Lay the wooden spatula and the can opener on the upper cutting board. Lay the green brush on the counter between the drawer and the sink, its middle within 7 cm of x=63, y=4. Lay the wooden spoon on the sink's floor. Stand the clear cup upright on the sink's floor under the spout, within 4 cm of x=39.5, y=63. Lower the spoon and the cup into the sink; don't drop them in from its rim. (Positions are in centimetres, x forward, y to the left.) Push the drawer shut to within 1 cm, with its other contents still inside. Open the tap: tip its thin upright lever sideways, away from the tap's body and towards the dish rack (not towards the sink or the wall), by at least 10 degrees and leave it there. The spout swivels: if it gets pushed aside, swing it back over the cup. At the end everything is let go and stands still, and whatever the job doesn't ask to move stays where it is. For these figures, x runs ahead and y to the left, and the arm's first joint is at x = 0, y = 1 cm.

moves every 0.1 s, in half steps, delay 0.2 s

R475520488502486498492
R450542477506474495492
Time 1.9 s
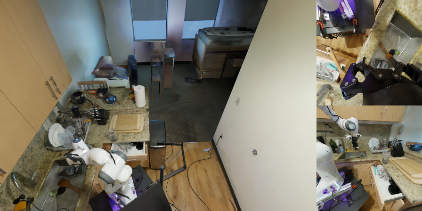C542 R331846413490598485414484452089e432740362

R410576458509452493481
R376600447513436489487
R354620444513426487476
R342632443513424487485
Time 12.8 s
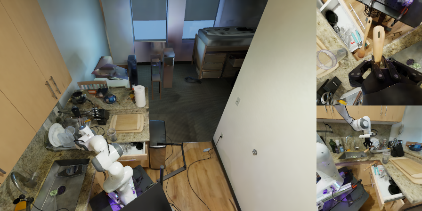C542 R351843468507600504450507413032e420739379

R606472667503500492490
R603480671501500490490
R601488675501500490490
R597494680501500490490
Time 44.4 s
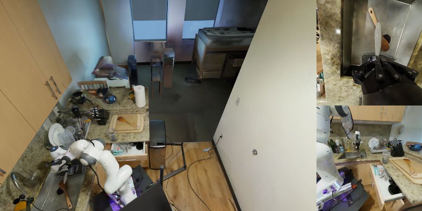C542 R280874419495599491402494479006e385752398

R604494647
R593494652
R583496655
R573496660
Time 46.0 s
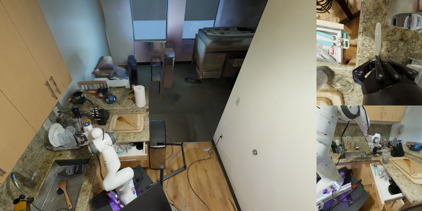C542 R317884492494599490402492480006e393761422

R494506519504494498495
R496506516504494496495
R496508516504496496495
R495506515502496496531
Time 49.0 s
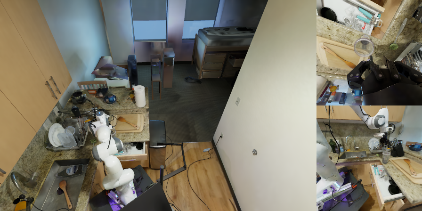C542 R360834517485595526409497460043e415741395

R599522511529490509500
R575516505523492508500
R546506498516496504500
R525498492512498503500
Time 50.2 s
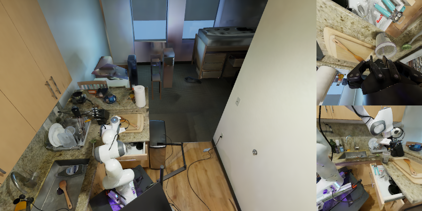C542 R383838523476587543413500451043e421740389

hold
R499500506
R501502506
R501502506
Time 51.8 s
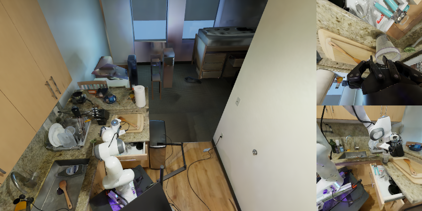C542 R382849524477587544412501452043e418741395

R485504515
R487496511
R489496509
R491498507
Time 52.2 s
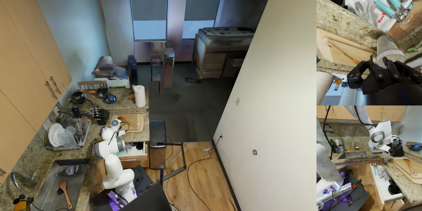C542 R381852526477587543412501452043e416743400

R496502504
R500504502
R504502502
hold
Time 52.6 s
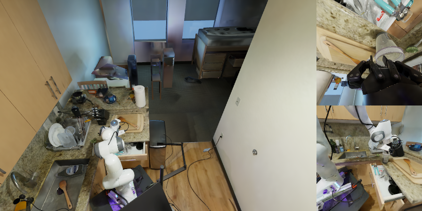C542 R379852527476587544413501451043e416743400

hold
hold
hold
hold
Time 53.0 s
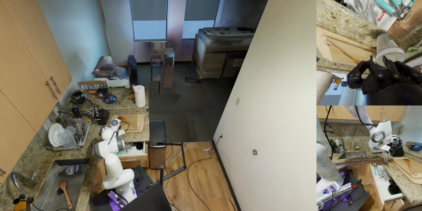C542 R379852527476587544413501451043e416743400

R500500498500500500460
R500500498500500500460
R500500498500500500461
R500500498500500500470
R500500498500500500480
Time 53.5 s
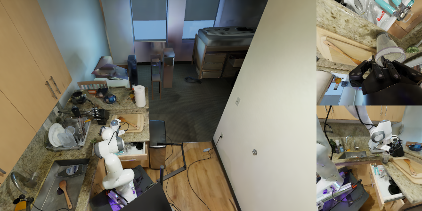C542 R379852527476587544413501451025e416743400

R500500498500500500489
R500500498500500500494
R500500498500500500494
R500500498500500500494
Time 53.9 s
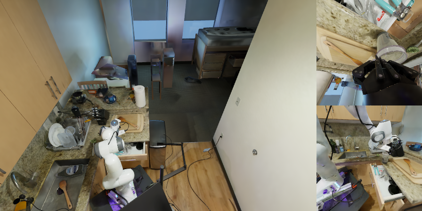C542 R379852527476587544413501451006e416743400

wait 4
R500466498
R500434496
R489404467500494500494
R478386434498490502494
R466394397496486502494
R461410369496486500494
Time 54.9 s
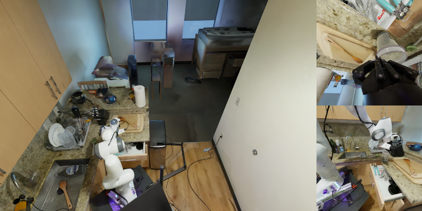C542 R378846527476586545414502449006e417742397

R470438372496488500494
R479458385496490498494
R494476420496496498494
R505488449
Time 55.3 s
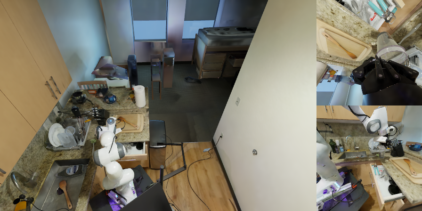C542 R371833514470586542419501442006e422739383

R509496471
R508500481
R507498485
R505496487
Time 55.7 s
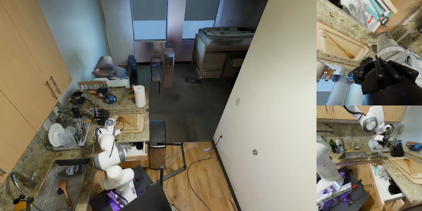C542 R370831508469586541420500440006e424738376

R505494491
R503494494
R504498498
hold
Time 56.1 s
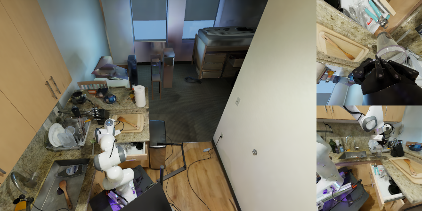C542 R370831506471587540419500441006e425738375

R502502502
R502502504
hold
hold
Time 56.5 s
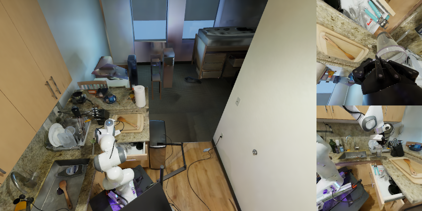C542 R371830505471587541419500441006e425738374

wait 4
R478502478500494500494
R455504454500488500494
R421506413500480500494
R394506377500472500494
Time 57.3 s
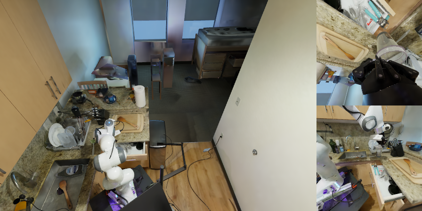C542 R370831505471587540419500441006e425738373

R378504353500468502494
R374502341500468504494
R376500339501470506494
R378502341501470506494
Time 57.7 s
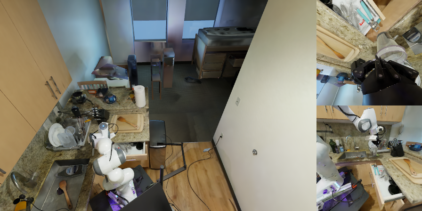C542 R355833490467588536429502430006e425739369

R379502343501470506494
R379504347501468506494
R377504349501468506494
R378504353499468508494
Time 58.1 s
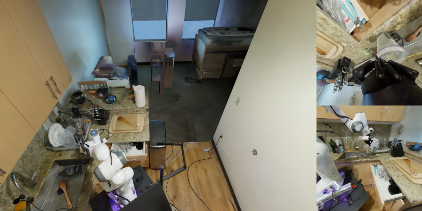C542 R335834467462588529442502419006e429740362

R376506355499468508494
R374506357499468508494
R370510358499468508494
R364512358499466506494
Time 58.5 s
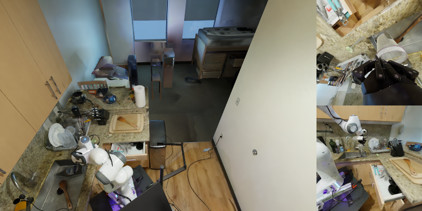C542 R318835444457588521458502409006e430740361

R356512361497466506494
R350512362497464506494
R346520364495466507494
R347528366495468507494
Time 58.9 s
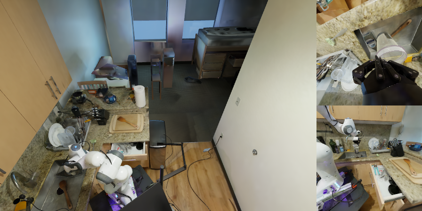C542 R301837422454588514476503403006e427739363

R347544370495472507494
R347558372496474504494
R348578378494480505494
R348594380494484505494
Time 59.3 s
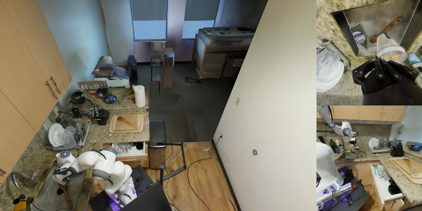C542 R283842401452588506493503400006e416739369

R353612387492490505494
R355626391490494505494
R360638397490498505494
R362644399492500505494
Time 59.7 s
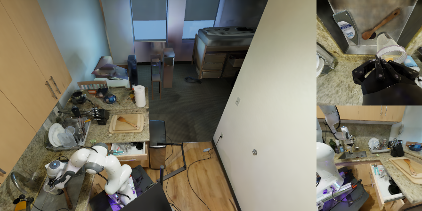C542 R266854384452588503502504400006e397744380

R377640411494500505494
R390634422
R419612449
R441594471
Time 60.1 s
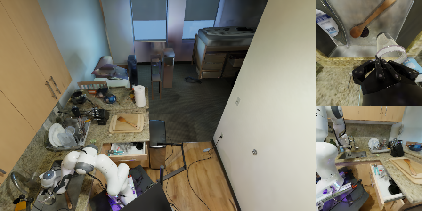C542 R252874370452588500502501400006e376755383

R461570488
R471554493
R477532492
R481518490
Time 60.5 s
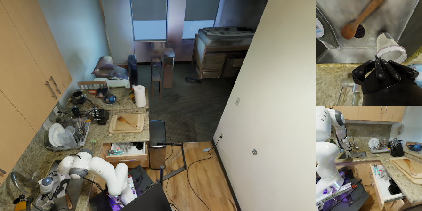C542 R246888366452588499502500400006e365765380

R483508488
R485504487
R485504487
R487504487
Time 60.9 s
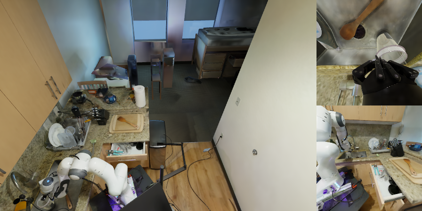C542 R245890367452588499501500400006e363767380

R489504489500500504539
R493504493500500502539
R496502496500500500537
R500504502500500500528
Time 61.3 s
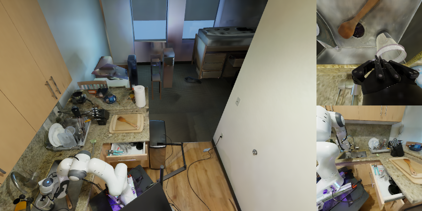C542 R243890365450587499502500400013e362767379

R502504504500500498519
R502502504500500498510
hold
hold
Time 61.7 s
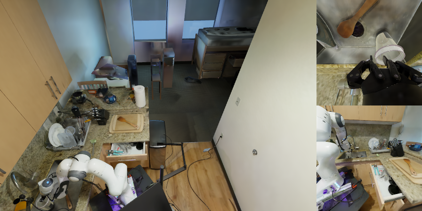C542 R243890365450587499502500400045e362768378

hold
hold
hold
hold
hold
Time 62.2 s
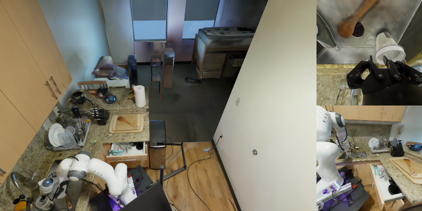C542 R243890365450586499501500400046e362768378

hold
hold
hold
R516474500
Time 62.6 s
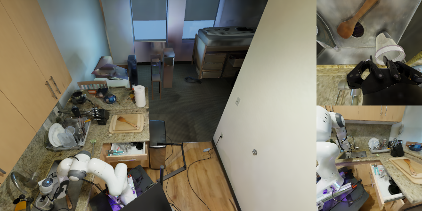C542 R243890365450587499501500400046e362768379

R530448501
R531408527501500506500
R533376553501498512500
R513372593500498520510
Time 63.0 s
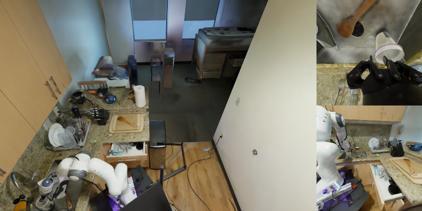C542 R243888365450586499502500400046e363766380

R493382619498498526510
R472398629497498532513
R458414629497496534505
R445422624495496537511
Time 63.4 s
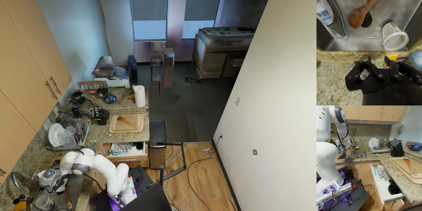C542 R240870378441581499503501400057e371760387

R429422617496496539507
R408428613494496541515
R394436609494496543510
R386456587494494543516
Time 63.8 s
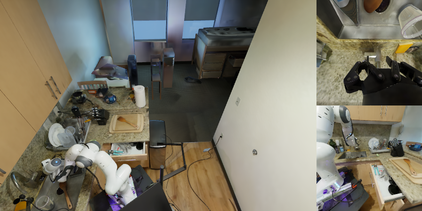C542 R233856399429570499504502400067e374761399

R384472569494496541509
R398488544493496535512
R412496526495496529500
R438498508496496520500
